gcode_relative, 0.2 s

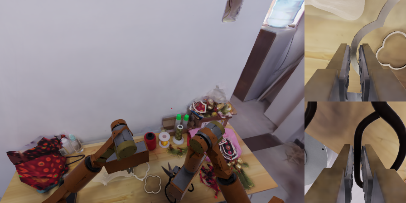R 502 -112 105, 0 0 -100, 76 -64 0, 5. L 554 104 110, 0 0 -100, 33 -95 0, 6. Base. Camera 291 -4 720, 75 3 -66, 2 -100 -2

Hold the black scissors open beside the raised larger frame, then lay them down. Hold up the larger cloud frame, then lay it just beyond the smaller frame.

T1 G91 G1 X1.4 Y4.9 Z7.5 A-0.1 B0.0 C6.4 S0.0
T2 G91 G1 X34.0 Y-19.5 Z3.7 A0.2 B-0.3 C0.2 S0.0
